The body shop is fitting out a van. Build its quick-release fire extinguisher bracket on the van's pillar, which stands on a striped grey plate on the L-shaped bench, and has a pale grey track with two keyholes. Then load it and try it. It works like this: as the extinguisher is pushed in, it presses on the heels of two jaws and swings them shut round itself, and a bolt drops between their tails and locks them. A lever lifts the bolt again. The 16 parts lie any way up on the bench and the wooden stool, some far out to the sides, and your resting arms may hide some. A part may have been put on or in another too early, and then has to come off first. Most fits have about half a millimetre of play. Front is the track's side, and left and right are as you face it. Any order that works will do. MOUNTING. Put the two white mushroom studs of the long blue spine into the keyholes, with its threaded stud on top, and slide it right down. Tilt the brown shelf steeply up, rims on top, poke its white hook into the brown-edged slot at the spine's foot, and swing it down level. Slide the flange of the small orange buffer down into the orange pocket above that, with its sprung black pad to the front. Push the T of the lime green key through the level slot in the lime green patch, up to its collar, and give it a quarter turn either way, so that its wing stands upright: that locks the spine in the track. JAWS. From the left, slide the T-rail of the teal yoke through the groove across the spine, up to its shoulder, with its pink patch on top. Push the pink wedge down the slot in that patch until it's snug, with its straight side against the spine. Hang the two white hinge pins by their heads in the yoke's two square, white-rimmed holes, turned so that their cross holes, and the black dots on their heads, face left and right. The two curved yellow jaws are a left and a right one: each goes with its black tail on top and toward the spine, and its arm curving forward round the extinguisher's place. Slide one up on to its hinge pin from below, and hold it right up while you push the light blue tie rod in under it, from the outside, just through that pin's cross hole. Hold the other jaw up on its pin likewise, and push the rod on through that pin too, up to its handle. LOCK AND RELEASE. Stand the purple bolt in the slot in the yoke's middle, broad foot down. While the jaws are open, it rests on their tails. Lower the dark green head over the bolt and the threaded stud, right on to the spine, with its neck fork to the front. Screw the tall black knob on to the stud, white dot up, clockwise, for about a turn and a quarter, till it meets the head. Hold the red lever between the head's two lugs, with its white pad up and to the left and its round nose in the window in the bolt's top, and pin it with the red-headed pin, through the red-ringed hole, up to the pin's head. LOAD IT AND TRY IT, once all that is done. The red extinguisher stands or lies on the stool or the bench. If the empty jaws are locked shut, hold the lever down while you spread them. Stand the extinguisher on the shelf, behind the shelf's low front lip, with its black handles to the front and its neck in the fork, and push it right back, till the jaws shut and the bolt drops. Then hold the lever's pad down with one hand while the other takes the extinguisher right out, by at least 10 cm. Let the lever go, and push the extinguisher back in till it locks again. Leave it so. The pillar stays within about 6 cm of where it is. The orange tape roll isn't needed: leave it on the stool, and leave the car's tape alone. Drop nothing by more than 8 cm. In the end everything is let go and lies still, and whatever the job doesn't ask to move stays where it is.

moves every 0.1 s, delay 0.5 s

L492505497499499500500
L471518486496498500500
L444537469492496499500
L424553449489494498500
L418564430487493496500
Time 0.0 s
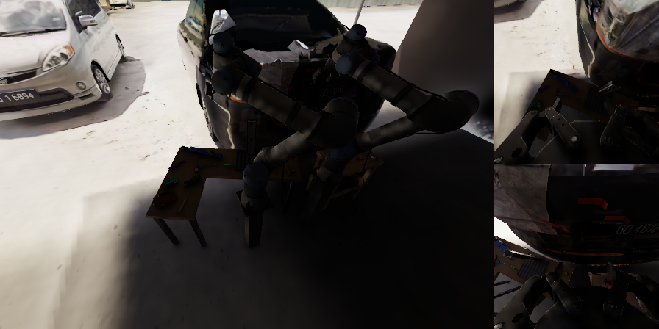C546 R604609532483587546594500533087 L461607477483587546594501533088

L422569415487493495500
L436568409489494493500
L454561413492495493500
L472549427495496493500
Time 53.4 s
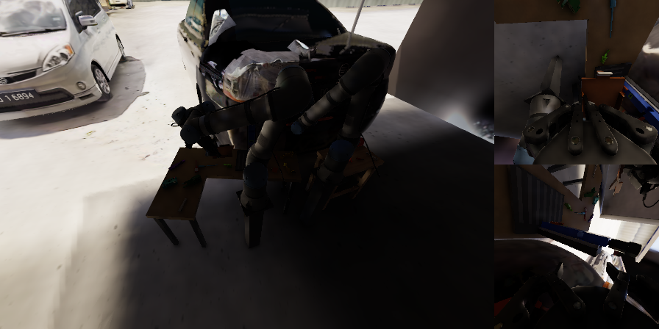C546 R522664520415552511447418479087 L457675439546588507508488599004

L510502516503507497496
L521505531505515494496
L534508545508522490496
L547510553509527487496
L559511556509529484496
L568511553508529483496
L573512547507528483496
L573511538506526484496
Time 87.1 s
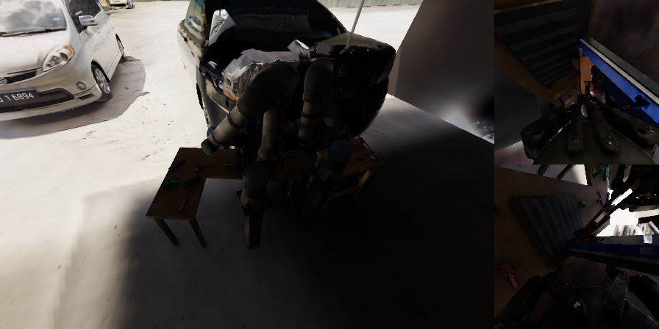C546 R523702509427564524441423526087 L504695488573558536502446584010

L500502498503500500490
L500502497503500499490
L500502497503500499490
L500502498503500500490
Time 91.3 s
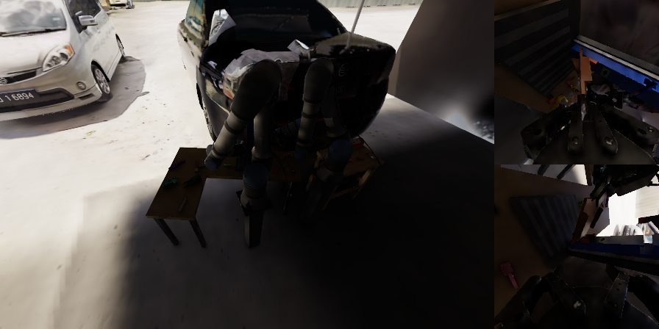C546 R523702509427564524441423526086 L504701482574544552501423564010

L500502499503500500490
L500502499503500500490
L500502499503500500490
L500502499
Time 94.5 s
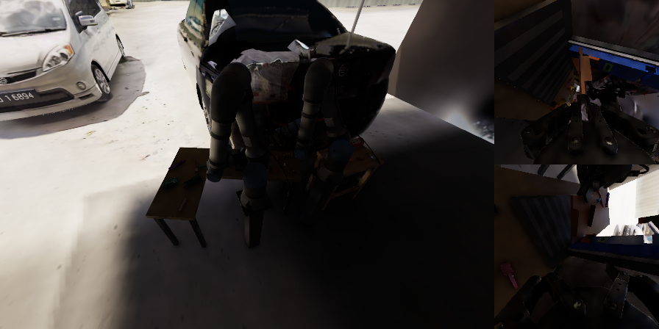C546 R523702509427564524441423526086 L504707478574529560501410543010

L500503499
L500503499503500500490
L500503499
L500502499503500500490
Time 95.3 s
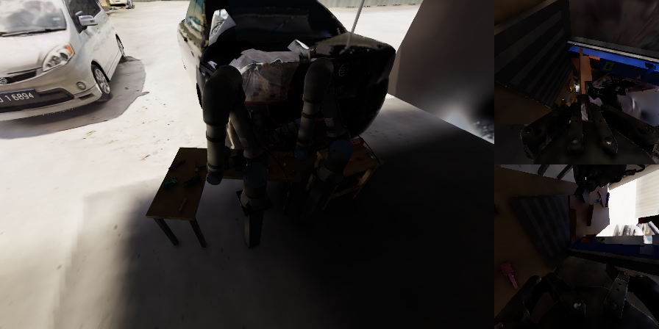C546 R523702509427564524441423526086 L505709478574525562501407536010

L499503500503500500490
L499503499502500500490
L500503499503500500490
L499502499
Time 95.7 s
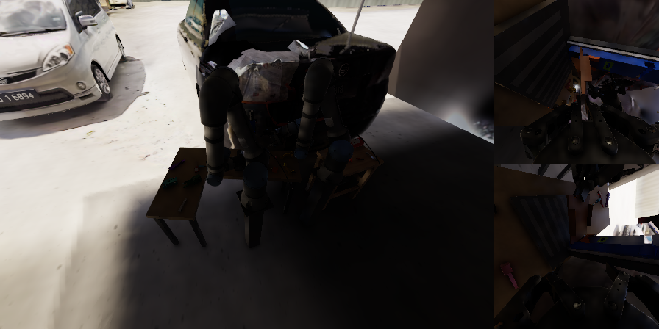C546 R523702509427564524441423526086 L505710477574524563501406534010

L500502499503500500490
L500502500
L500503500502500500490
L499503500502500500490
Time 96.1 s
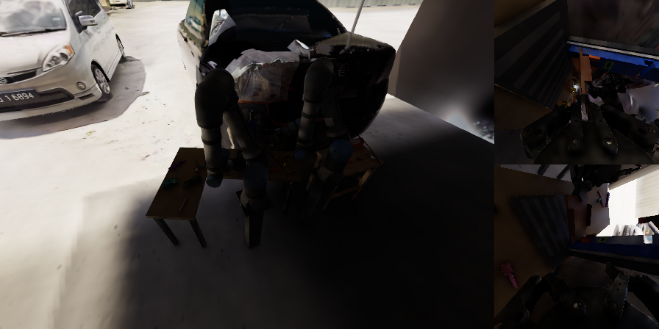C546 R523702509427564524441423526086 L504711477574521564501405531010

L499503499
L499502499503500500490
L500502499
L500503500503500500490
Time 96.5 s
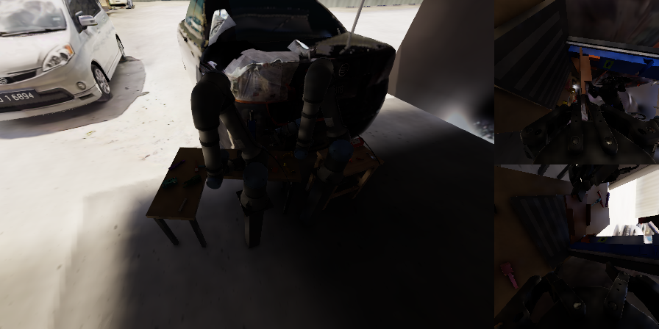C546 R523702509427564524441423526086 L505711477574519564500404528010

L499503500
L499503499503500500490
L499502499
L500502499502500500490
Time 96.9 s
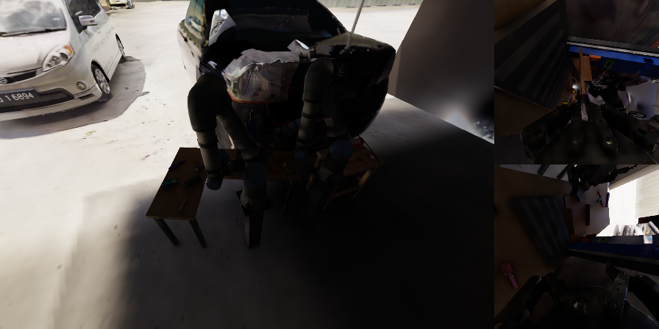C546 R523702509427564524441423526086 L504712477574518565500403526010

L500502500502500500490
L499503500
L499503500503500500490
L499503500
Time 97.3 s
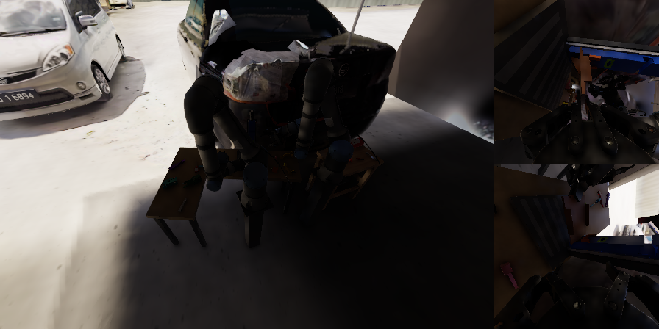C546 R523702509427564524441423526086 L504713476574515565500403522010

L500503499503500500490
L500503499502500500490
L499503499503500500490
L499502500
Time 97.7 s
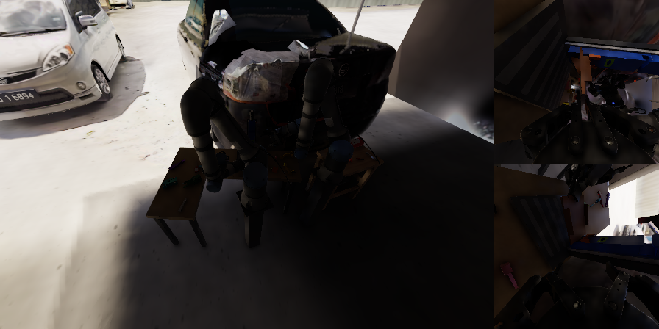C546 R523702509427564524441423526086 L504714476574514566500402520010

L499502500502500500490
L500502500502500500490
L500503500503500500490
L500503500
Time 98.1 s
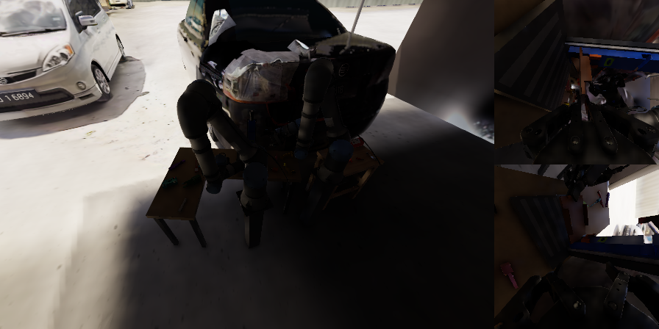C546 R523702509427564524441423526086 L505715476574511566500401517010

L499503500502500500490
L499502500502499500490
L499503500503499500490
L500502499
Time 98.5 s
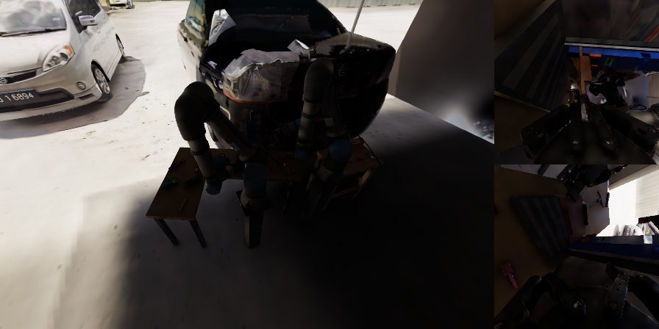C546 R523702509427564524441423526086 L504716476574510566500401515010

L500503500502500500490
hold
hold
hold
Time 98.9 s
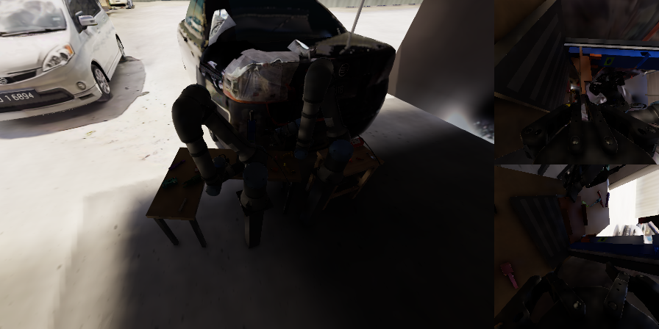C546 R523702509427564524441423526086 L504717476574508567500401512010

hold
L500500500500500500526
L500500500500500500526
L500500500500500500526
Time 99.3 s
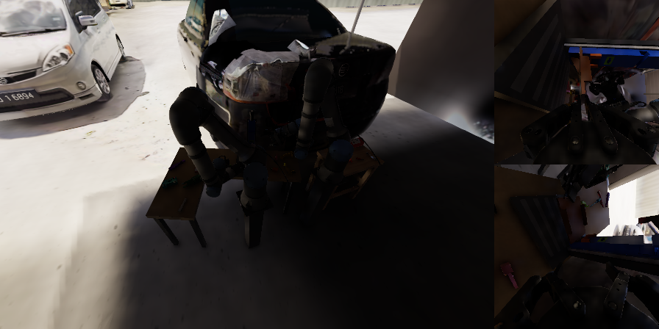C546 R523702509427564524441423526086 L504717476574506567500400510010

L500500500500500500515
hold
hold
hold
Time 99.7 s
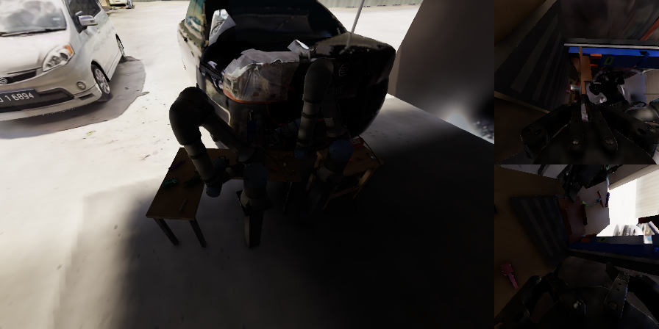C546 R523702509427564524441423526086 L504717476574506567500400510015

hold
hold
hold
hold
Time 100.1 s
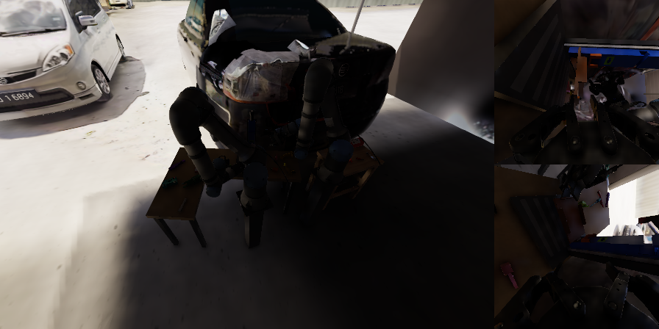C546 R523702509427564524441423526086 L504717476574506567500400510036

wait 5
L489499491
L469498474
L461497465
L475498476
L493499492
hold
hold
hold
hold
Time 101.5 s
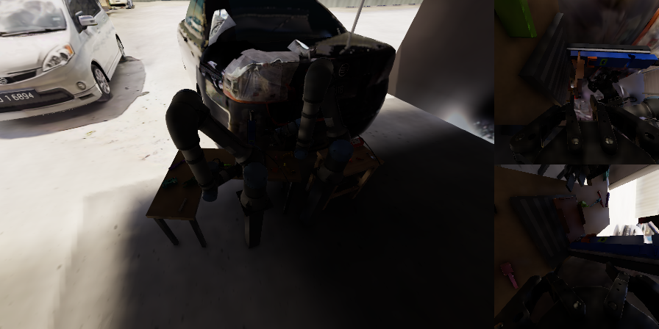C546 R523702509427564524441423526086 L495717467574506567500400510035

R499501499499500500500
R498504496496503498500
R497508493492506496500
R496510489489510494500
R497512487487512492500
R498513484486515490500
R501513482486517489500
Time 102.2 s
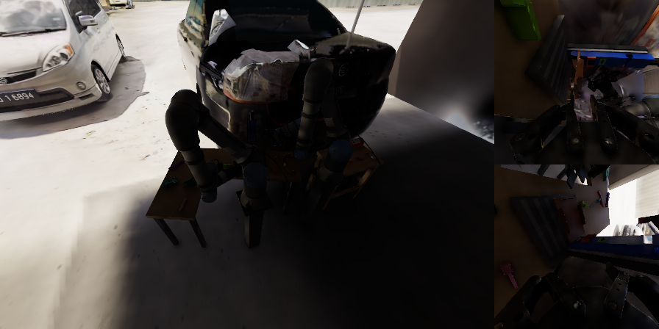C546 R523703509427564524441424527086 L494717466574506567500400510035

R503512480488519489500
R506510480490520489500
R509507482493521489500
R512503483495520489500
